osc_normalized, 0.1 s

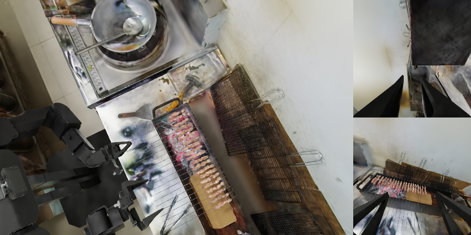R 428 -226 534, 94 -2 -33, 8 -95 29, 99. L 381 -3 252, 100 -1 0, 0 3 -100, 36. Camera 561 -148 1289, 7 15 -99, 89 -45 -1

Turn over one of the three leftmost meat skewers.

[0.000, 0.000, 0.000, 0.000, 0.000, 0.000, -0.99, 0.000, 0.000, 0.000, -0.005, -0.004, 0.000, 0.43]
